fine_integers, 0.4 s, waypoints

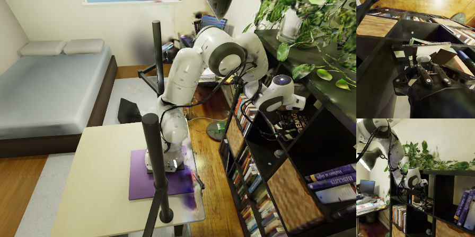R 648 64 434, 47 5 -88, -10 100 0, 31. Camera -35 -528 1156, 8 69 -72, 99 -12 0
64757,6362,43402,-1288,26459,361,3073

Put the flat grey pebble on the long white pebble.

65154,6313,43002,-1298,26463,400,0
